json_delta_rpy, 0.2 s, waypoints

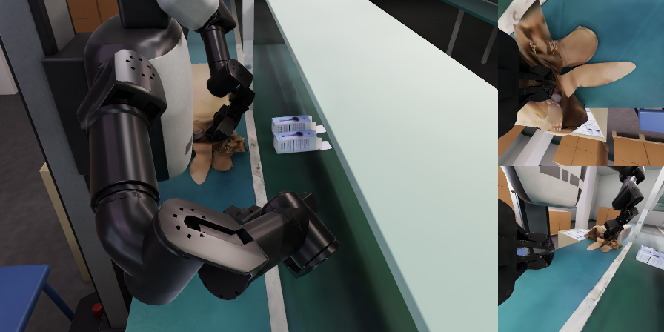R 175 -121 170, -42 78 -47, 39 -31 -87, 3. L 116 410 75, -51 35 -79, -79 17 59, 2. Camera 181 -809 818, 6 81 -58, 100 -7 0

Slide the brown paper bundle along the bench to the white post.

{"right": {"position": {"x": 0.5, "y": -0.1, "z": -0.2}, "rotation": {"roll": 0.0, "pitch": 0.0, "yaw": -0.1}}, "left": {"position": {"x": -16.3, "y": 29.4, "z": -4.0}, "rotation": {"roll": 3.4, "pitch": 1.1, "yaw": 2.1}, "grip": 0.04}}
